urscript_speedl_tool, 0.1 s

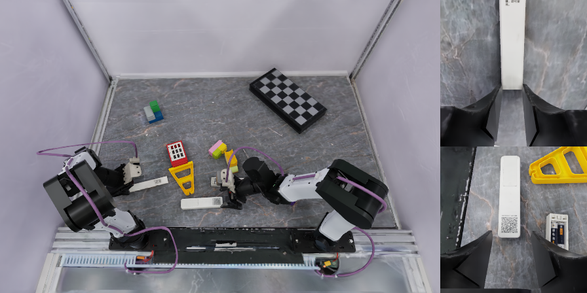R -18 906 301, -88 48 -6, -6 1 100, 56. L -369 929 347, 45 88 13, 29 0 -96, 28. Camera 953, -2 87 49, 100 3 0

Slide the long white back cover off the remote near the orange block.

speedl(in_tool([0.003, 0.006, -0.002, 0.00, 0.00, 0.00]), a=5) # right
rq_move(84) # right
speedl(in_tool([0.000, 0.000, 0.000, 0.02, -0.01, 0.01]), a=5) # left
rq_move(204) # left
